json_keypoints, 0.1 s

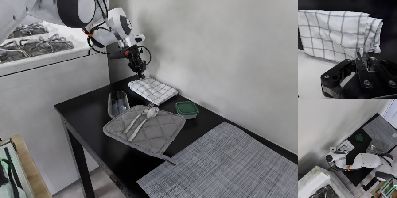R 708 305 45, 21 -33 -92, -2 94 -34, 9. Camera 111 -406 510, 56 62 -55, 75 -66 2
{"arm": {"points": [682.5, 345.0, 155.1, 707.9, 291.4, 49.7, 707.2, 318.6, 39.7]}}

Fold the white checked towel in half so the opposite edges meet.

{"arm": {"points": [682.5, 344.7, 155.3, 708.0, 295.6, 48.4, 707.5, 314.5, 41.5]}}
